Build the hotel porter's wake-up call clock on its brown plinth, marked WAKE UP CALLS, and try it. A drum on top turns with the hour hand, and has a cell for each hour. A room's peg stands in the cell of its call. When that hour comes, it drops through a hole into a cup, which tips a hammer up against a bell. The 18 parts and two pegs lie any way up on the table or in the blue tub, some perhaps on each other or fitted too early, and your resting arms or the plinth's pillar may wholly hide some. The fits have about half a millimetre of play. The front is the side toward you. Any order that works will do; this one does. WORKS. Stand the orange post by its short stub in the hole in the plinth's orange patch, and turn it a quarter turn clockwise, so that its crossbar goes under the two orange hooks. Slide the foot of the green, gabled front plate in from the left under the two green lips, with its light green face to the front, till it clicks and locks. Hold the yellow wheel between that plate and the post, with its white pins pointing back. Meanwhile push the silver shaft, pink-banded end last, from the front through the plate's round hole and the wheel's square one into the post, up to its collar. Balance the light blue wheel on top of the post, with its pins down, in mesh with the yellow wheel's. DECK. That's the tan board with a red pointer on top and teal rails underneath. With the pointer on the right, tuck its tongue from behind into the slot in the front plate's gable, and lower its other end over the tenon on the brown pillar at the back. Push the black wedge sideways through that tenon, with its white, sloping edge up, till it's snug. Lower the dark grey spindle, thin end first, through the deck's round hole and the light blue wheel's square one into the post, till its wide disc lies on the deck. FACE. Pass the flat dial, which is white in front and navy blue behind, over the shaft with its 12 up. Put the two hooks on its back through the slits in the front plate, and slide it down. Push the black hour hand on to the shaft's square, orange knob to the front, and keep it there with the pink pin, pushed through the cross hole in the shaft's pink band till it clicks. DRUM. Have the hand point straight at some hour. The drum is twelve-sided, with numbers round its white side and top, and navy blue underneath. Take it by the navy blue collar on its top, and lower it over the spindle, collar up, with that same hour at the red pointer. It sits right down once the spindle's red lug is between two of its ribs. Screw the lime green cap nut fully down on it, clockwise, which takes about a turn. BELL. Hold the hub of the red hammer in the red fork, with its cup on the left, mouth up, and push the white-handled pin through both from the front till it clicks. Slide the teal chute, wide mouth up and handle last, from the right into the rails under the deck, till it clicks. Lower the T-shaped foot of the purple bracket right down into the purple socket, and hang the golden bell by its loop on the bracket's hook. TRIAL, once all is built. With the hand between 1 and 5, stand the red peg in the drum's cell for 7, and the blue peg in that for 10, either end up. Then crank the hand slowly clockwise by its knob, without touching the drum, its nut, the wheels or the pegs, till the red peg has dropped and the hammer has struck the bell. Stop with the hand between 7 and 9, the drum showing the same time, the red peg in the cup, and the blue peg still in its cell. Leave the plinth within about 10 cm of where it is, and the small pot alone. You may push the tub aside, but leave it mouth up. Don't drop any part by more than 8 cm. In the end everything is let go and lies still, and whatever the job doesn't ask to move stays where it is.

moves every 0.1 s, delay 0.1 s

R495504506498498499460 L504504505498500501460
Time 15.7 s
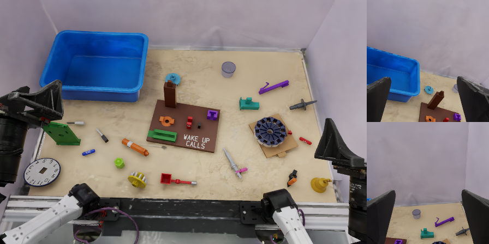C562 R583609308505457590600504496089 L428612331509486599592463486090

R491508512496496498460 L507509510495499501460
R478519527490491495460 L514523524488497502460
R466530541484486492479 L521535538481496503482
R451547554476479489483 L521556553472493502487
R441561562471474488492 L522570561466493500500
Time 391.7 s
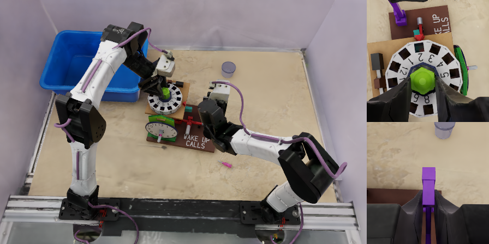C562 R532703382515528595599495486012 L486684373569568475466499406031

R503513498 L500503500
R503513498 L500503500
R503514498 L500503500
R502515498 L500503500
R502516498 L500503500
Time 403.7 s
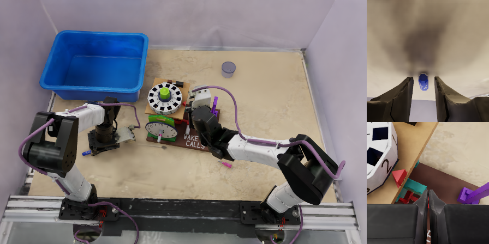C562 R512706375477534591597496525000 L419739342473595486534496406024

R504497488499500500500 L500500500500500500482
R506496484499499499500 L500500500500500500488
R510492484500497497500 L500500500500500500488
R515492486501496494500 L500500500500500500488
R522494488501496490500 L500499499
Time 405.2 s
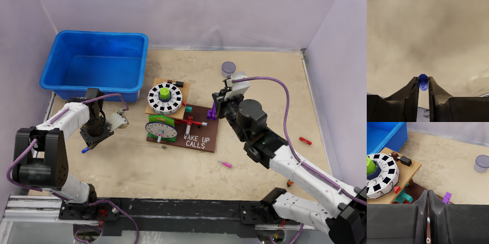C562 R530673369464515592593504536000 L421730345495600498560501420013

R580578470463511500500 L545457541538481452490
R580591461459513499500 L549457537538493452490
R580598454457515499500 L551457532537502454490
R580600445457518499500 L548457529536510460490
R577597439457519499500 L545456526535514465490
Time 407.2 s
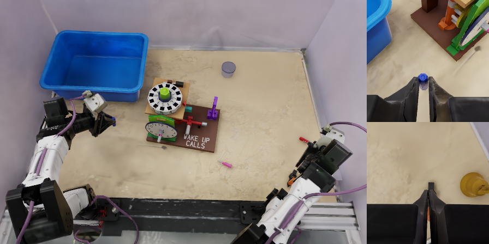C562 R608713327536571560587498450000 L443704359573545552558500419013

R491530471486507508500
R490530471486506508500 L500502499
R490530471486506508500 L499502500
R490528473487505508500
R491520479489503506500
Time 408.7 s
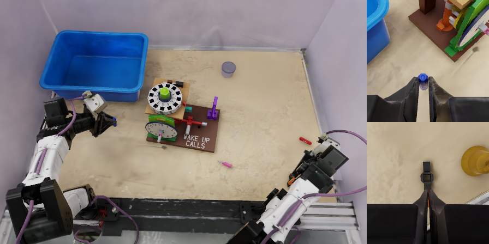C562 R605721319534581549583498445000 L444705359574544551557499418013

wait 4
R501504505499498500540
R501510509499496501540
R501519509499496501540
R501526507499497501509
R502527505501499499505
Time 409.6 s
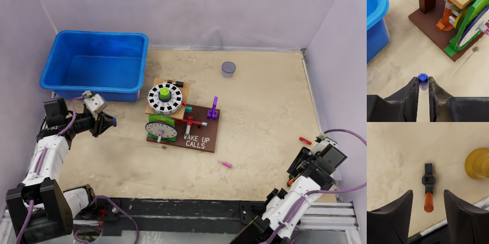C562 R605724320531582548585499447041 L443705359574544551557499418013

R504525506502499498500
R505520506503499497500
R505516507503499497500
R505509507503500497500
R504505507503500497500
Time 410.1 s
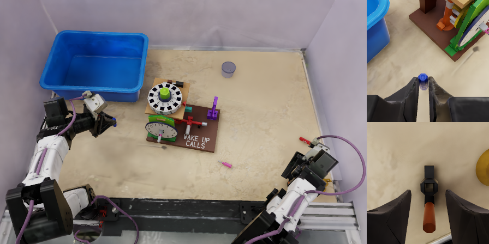C562 R605735320530583547585499448046 L443705359573544551558499418013

R503503506
R502503504
R501502503
R501501502
R501500502
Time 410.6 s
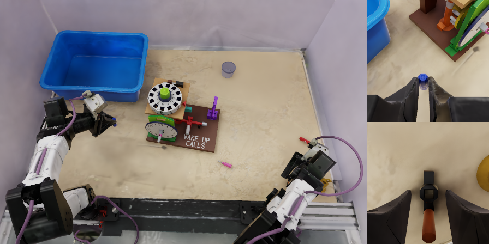C562 R606737321531582549586498448046 L443705359573544551558499418013

hold
hold
hold
R499501501500500501462
R499501501500500501462
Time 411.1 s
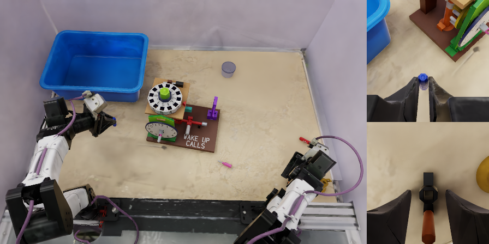C562 R606737321532581549585498448041 L443705359573544551558499418013

R500501500500500501472
R500501500500500500485
R499501500499500500485
R499501499499500500485
R497494499499499501490
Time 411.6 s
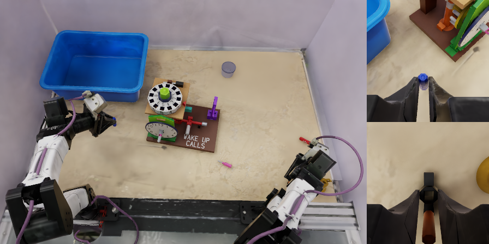C562 R606737321532581549585498448024 L443705359573544551558499418013

R495487497498498502490
R486477505498489500490
R479468513499480498490
R468465523500466493490
R461469524500458489490
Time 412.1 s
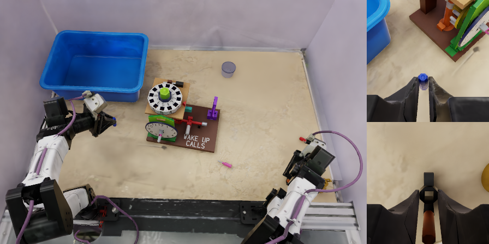C562 R602732324526582551590498457024 L443705359573544551558499418013

R454475524499451486490
R453478523500449482490
R454478523502449479490
R455477524505449476490
R456475524509451474490
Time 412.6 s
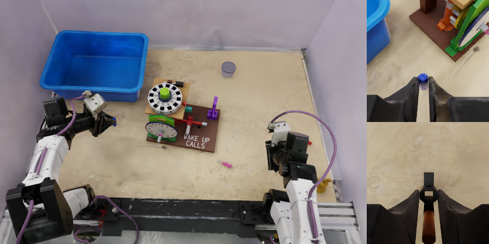C562 R584726334503579561598485514024 L443705359573544551558499418013

R455472526514452473490
R453469527519454473490
R449466527523455474490
R445465525525458474490
R441464523527459475490
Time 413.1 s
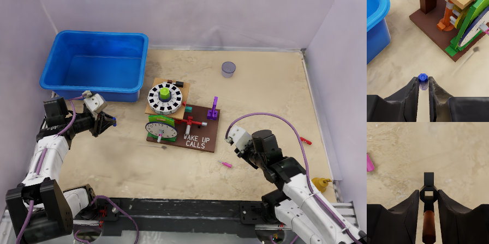C562 R561722339482576562555455571024 L443705359573544551558499418013

R437464518529462476490
R433464515531464478490
R429467508533466479490
R425468504534468480490
R422471497535471481490
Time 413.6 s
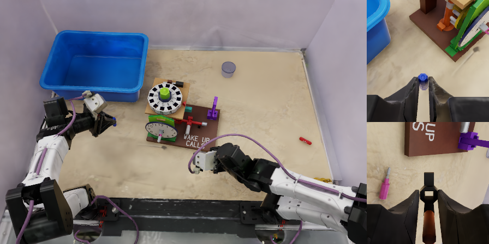C562 R535720339468569565493430571024 L443705359573544551558499418013

R419472492536474482490
R420472489536478486490
R421472488535482490490
R428472491532488494490
R434473494530493497490
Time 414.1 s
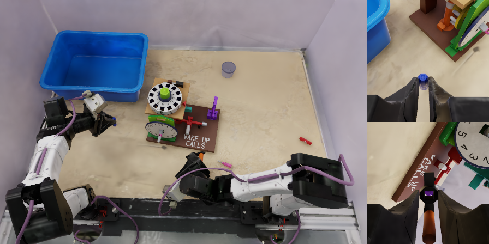C562 R506722331460558571447422534024 L443705359573544551558499418013

R442473502526498501490
R448475508522502504490
R457476515518506506490
R462477518515508507490
R470478520513510508490
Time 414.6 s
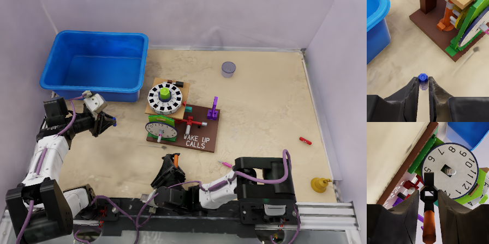C562 R486722331458543580441420512024 L443705359573544551558499418013

R476480523511511508490
R483483522509511506490
R488484521508510505490
R493484515506507503490
R497485510505505503490
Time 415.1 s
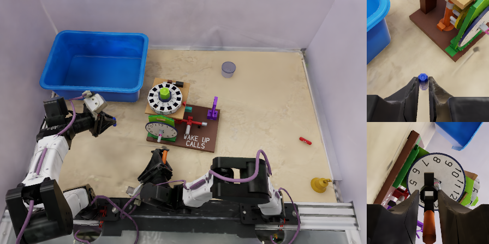C562 R478722336462534586446416509024 L443705359573544551558499418013

R499485507504504502490
R499486506503504502490
R499487506503504502490
R499487506503504502490
R499488506503503501490
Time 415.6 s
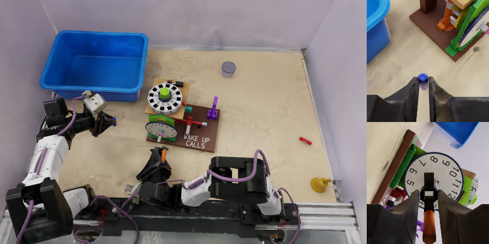C562 R477721337463532588447416508024 L443704359573544551558499418013

R501492504502502501490
R501495502
R500497501
R499498500
R499498500
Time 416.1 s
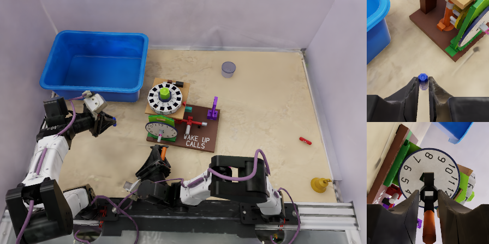C562 R477719339466529589447415508024 L443704359573544551558499418013

hold
hold
hold
R500500502
R500500505500501500490
R500501507
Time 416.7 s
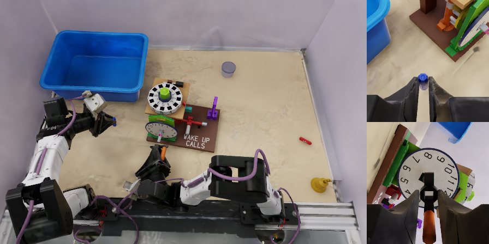C562 R477718339466529589448415508024 L443704359573544551558499418013

R500501508
R499501508
R498502508
R498502508
R497503508
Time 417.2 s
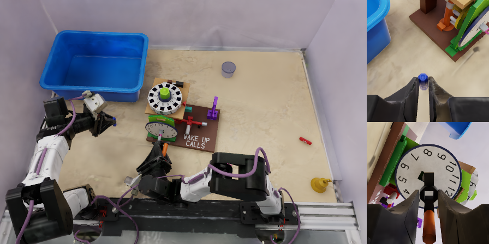C562 R478718342468528590448415508024 L443704359573544551558499418013

R498504510
R500504514
R502504517
R503503519
R503501519
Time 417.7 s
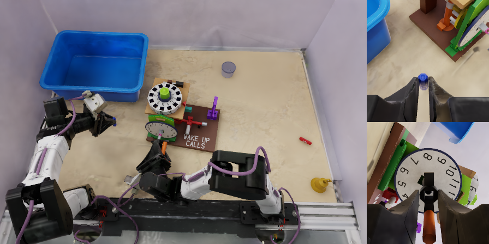C562 R478718345466530589448415508024 L443704359573544551558499418013

R502501514
R501501510
R501501509
R501501510
R501501510
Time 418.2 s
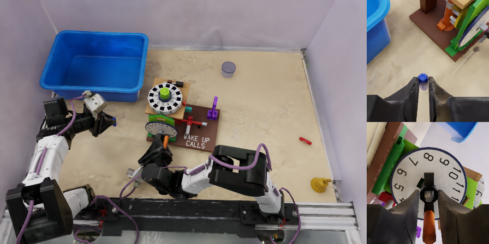C562 R479718350467530589447415509024 L443704359573544551558499418013

R501501509
R501501508
R501501508
R501500509
R501500508
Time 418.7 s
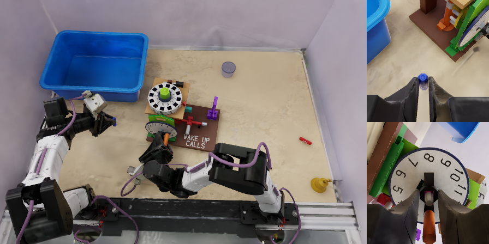C562 R479718352467531589447416509024 L443704359573544551558499418013

R501500506
R500500504
R500500503
R500500502
R500500502
R500500502
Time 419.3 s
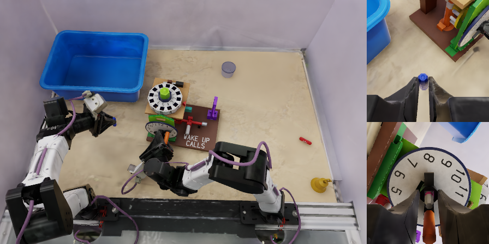C562 R480718353467531589447416509024 L443704359573544551558499418013

hold
hold
hold
hold
hold
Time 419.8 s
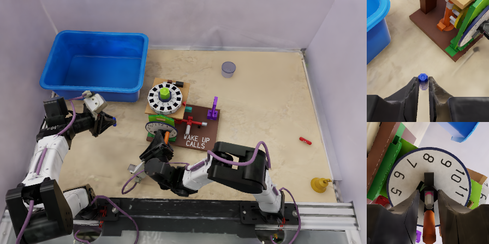C562 R480718354466529589448415508024 L443704359573544551558499418013

hold
R500500500500500500519
R500499500500500500519
R501500500499500499517
R501503497
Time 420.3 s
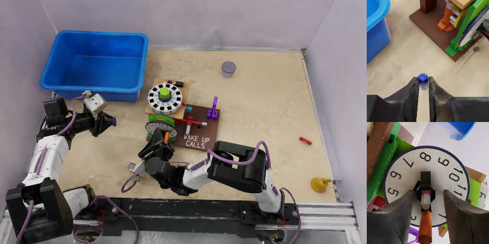C562 R480717355466528590450414508041 L443704359573544551558499418013

R499505489498500497500
R498505482498500497500
R497504475497498497500
R495503470497496498500
R496501467495493499500
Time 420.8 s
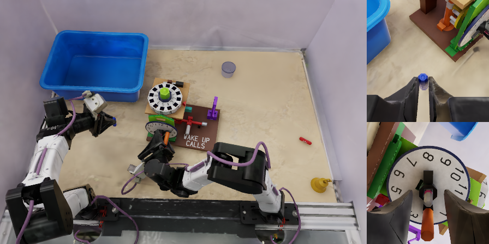C562 R479718352466529589448415508042 L443704359573544551558499418013

R500499468493491500500
R507498463489490503500
R509500458486489505500
R517504450479491510500
R524508445474495514500
